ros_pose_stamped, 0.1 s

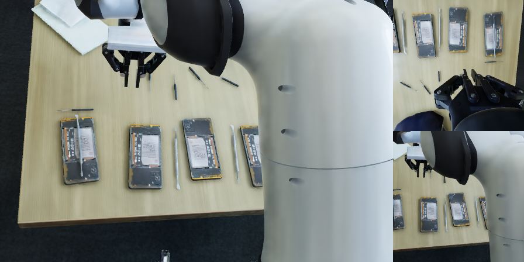R 600 150 78, -20 1 -98, -1 100 1, 21. Camera -32 211 850, 53 -21 -82, -9 -98 19
pose: {position: {x: 0.6000, y: 0.1502, z: 0.0777}, orientation: {x: 0.004, y: -0.995, z: -0.003, w: 0.101}}
gripper: {position: 0.0205}

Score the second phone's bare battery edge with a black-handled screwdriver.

pose: {position: {x: 0.6716, y: 0.1091, z: 0.0500}, orientation: {x: -0.013, y: -0.989, z: -0.001, w: 0.150}}
gripper: {position: 0.0200}
